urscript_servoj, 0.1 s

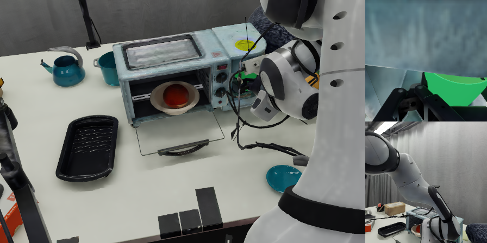R joints -13 41 -1 -110 145 137 16, 728 -114 80, 91 17 -38, 20 -98 4, 68. Camera -109 197 722, 72 -9 -69, -15 -99 -4
servoj([-0.2344, 0.7203, -0.0123, -1.9202, 2.5290, 2.3843, 0.2764])
rq_move(59)

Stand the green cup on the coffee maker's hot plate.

servoj([-0.2341, 0.7180, -0.0123, -1.9216, 2.5286, 2.3853, 0.2773])
rq_move(17)
